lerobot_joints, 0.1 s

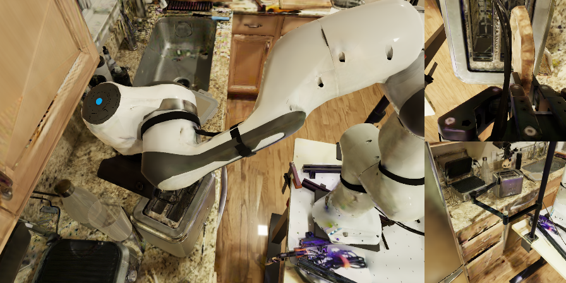R joints 28 2 -13 -112 -15 108 120, 539 81 313, -5 -26 -97, 98 -18 0, 13. Camera 328 399 934, 13 -56 -82, -97 -23 0
{"j1.pos": 28.0, "j2.pos": 2.5, "j3.pos": -13.4, "j4.pos": -112.0, "j5.pos": -14.5, "j6.pos": 108.4, "j7.pos": 120.3, "grip.pos": 15}

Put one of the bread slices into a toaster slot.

{"j1.pos": 27.9, "j2.pos": 2.8, "j3.pos": -13.5, "j4.pos": -113.0, "j5.pos": -14.6, "j6.pos": 109.7, "j7.pos": 120.3, "grip.pos": 15}
